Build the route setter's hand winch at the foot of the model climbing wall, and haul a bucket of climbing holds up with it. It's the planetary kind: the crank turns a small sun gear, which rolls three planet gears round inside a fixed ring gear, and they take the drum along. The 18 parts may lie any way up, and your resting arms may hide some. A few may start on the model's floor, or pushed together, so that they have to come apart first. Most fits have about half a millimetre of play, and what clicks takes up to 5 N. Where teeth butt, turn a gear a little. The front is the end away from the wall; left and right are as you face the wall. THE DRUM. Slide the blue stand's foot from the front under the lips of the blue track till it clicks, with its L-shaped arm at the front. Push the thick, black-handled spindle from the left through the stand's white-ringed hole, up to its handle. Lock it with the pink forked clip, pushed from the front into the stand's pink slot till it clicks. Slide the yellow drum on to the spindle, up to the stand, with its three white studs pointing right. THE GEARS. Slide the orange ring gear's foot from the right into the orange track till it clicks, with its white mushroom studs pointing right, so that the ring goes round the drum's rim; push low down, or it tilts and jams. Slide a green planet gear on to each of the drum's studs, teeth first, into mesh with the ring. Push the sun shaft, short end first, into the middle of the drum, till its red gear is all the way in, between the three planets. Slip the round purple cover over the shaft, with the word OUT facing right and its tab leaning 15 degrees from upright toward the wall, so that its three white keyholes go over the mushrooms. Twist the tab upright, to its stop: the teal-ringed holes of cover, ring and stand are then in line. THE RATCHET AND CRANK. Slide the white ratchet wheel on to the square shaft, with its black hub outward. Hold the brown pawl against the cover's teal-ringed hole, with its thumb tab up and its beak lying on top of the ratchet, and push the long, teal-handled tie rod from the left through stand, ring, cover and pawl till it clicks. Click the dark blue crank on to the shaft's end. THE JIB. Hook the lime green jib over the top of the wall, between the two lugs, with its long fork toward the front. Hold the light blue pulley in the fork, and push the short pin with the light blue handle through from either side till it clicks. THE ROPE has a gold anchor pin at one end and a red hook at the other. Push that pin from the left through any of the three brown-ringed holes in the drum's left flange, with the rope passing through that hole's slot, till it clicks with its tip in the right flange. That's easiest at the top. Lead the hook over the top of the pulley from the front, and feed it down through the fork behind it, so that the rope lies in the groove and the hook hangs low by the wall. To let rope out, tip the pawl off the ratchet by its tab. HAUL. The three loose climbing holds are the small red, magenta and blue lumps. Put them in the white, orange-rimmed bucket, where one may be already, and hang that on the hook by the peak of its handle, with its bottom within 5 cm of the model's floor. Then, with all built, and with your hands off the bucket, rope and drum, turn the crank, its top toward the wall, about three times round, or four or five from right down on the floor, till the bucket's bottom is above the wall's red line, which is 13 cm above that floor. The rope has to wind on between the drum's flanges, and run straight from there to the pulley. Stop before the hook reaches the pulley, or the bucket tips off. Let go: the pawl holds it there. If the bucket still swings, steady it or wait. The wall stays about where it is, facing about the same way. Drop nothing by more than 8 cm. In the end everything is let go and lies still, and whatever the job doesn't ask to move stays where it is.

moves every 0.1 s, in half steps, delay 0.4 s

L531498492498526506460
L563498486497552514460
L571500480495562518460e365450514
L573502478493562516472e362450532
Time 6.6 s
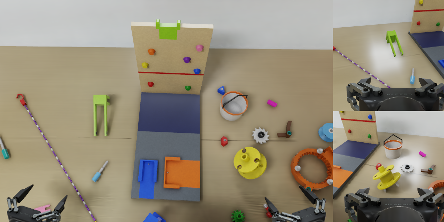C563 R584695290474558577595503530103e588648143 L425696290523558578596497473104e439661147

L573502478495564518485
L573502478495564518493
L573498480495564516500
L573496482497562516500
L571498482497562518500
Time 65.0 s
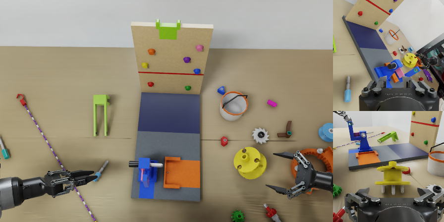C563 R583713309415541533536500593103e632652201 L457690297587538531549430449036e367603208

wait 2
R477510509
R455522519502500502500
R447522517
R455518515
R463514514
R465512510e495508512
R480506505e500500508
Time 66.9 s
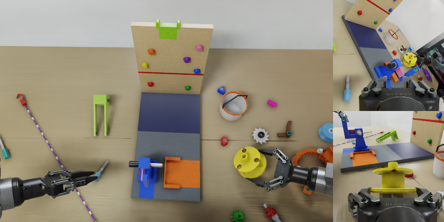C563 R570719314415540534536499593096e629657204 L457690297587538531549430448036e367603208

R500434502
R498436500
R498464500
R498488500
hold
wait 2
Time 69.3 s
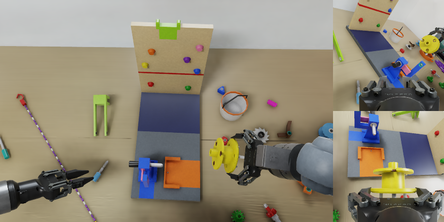C563 R545690311463587533513470595095e637579240 L453689297580547537559448438036e368597203

R434534502503496490490 L496494502508500508500
R444520501 L496494502508502508500
R470508506e454490529 L498494502506502506500
R490502505e471482512 L498496504
R503496510
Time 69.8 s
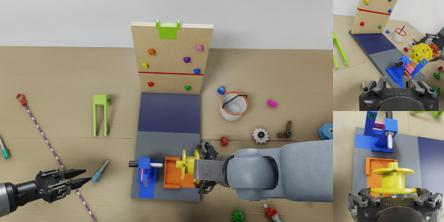C563 R522704307473591531504469595096e612574275 L452689297576551540563458434036e369594200

R502496508
R500498506
R500498504
hold
hold
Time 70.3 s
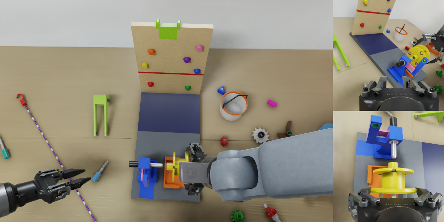C563 R519705307474592531504469595096e605574281 L452688297575552541563461433036e369593199

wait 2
R496502500
R490502499500498500490
R488502499e459470512
R490502497e451462511
R496500504
R494502502
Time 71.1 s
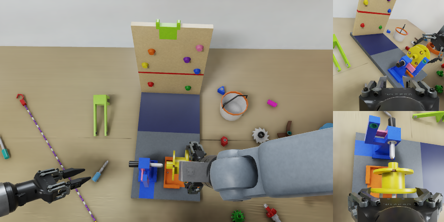C563 R518705308474591531503468595096e603573281 L451688297575552541563462433036e369593199

R490500501e468480506
R488500497e459476508
R494498502
R494500502
R492500502
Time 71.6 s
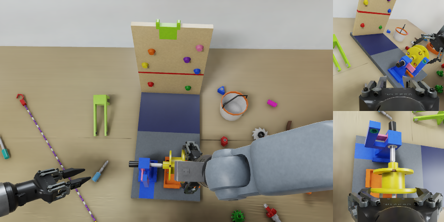C563 R515705308473591531503469595095e597569283 L451688297575552541563462433036e369593199

R488500499e472486504
R492502500e472484504
R494500502
R494500502
R488500501
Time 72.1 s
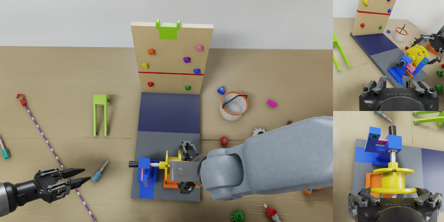C563 R513705308473591531503469595096e591566285 L451688297575552541563462433036e369593199

R492500500
R492500500
R490502499
R488502499
R494502500
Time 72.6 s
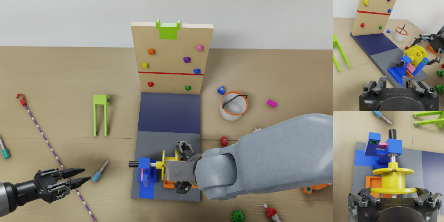C563 R511705308473591531503469595096e586564286 L451688297575552541563462433036e369593199

R492500500
R490500499
R488500499
R492502500
R490502499
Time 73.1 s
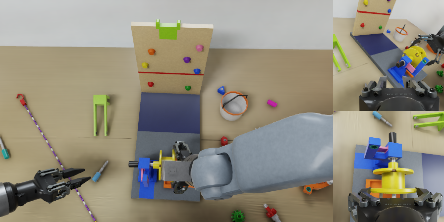C563 R508705308473591531503469595096e585565286 L451688297575552541563462433036e369593199

R490502499
R488500499
R492500500
R494500500
R494500500
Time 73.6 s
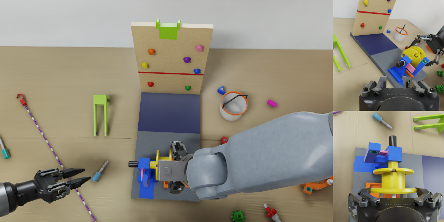C563 R506705308473591531503469595096e583565287 L451688297575552541563462433036e369593199

R494500500
R494500500
R494500500
R494500500
R494500500
R494500500
R494500500500500502514
R494500500500500502508
R494500500500500502507
hold
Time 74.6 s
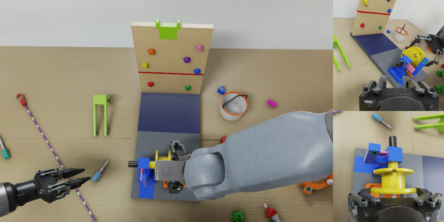C563 R506705308474592531503469595096e582565288 L451688297575552541563462433036e369593199

hold
hold
hold
hold
hold
